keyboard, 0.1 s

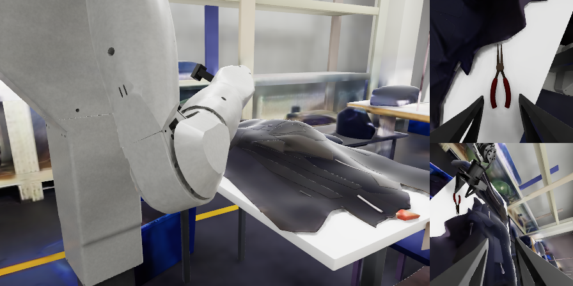R 13 107 1019, -20 19 96, 48 -84 27, 39. L -154 315 1254, 41 87 -28, -57 0 -82, 51. Camera 359, 0 26 96, 100 0 0

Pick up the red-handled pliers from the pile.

L> f1
